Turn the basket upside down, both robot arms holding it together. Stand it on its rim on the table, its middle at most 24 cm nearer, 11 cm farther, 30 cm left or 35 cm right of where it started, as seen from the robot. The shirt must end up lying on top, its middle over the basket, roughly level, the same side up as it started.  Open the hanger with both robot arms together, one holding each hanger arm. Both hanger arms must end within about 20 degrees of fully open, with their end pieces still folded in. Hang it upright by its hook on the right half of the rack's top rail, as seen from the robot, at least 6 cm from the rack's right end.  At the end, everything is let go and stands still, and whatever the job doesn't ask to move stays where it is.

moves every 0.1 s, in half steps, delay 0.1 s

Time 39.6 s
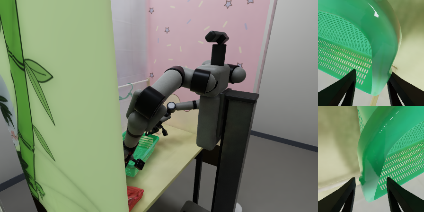C519 R480649518438576483467455417037e592587534 L450649445467579551466541415037e495540379

R501500504500502500489 L498504494496500501489
R502502503500502500489 L498502494497500500489
R502502503500500500489 L496502495498502501489
R501502502499500498489 L499502498498502501489
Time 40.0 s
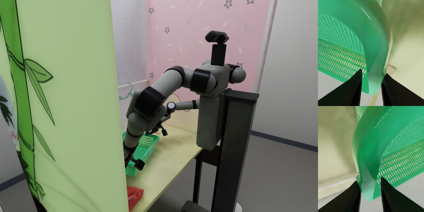C519 R480649519438577484467455417021e592587535 L450649444467580550466540415020e495540379

R500500497500500500489 L500500500498500501489
R499498498498500501490 L500500500500500500491
R499500498500500500494 L499502498499500498494
R500500500500500500494 L499500498500500500494
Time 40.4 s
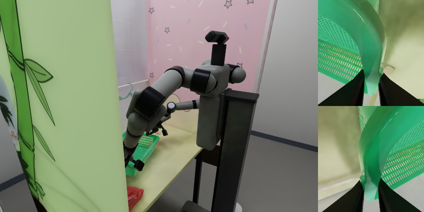C519 R480649519438577484466455417018e592587535 L449649444467580550465539415018e495540379

R499498498500500500494 L501500502500500500504
R500500497500500500504
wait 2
R503486500492502499500 L500486500501500494500
R504472499483504497500 L501472502502500489500
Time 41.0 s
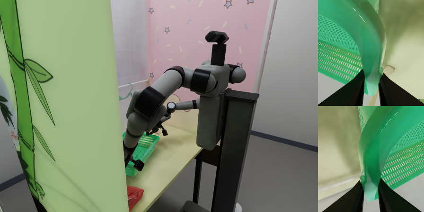C519 R481649519438577483465454418018e593586536 L450649443468580550465539415018e495539379

R509450499473508493500 L504452505508498477500
R510434503464510491500 L500434510512498472500
R511434505457516489500 L496428518516496464500
R511444509454520484500e508466531 L492430523519494459500
